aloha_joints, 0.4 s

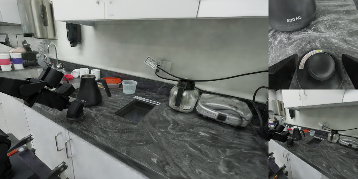R joints 1 55 25 -10 -1 -1, 295 11 46, 76 4 -64, 5 -100 -1, 66. Camera -42 -482 357, 82 46 -34, 51 -86 7
[0.023, 0.968, 0.438, -0.171, -0.025, -0.014, 0.77]

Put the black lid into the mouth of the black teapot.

[0.021, 0.979, 0.434, -0.156, -0.025, -0.014, 0.75]
